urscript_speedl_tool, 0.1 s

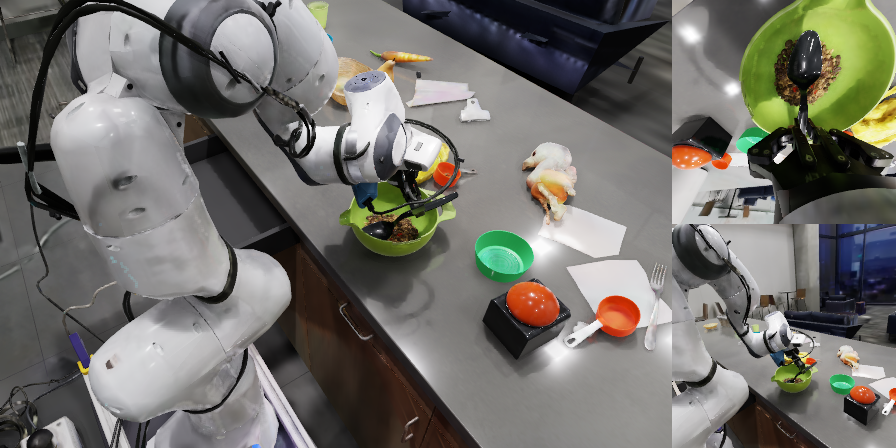R 173 700 714, 37 92 9, -19 -1 98, 20. Camera 787, 0 72 69, 100 0 0

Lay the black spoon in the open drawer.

speedl(in_tool([-0.030, -0.020, -0.107, 0.00, 0.00, 0.00]), a=5)
rq_move(255)
